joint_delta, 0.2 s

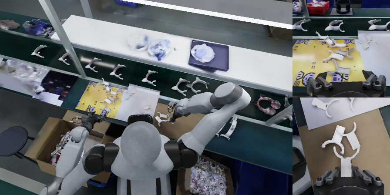R joints -104 -52 36 123 98 -22 -6, 341 -239 69, 11 15 -98, 81 -58 1, 26. L joints 105 -44 -56 -128 -48 35 4, 413 315 119, 78 -25 -58, -29 -96 2, 90. Camera -168 -9 1271, 52 -3 -85, -5 -100 0

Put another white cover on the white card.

R499498502500502499500490
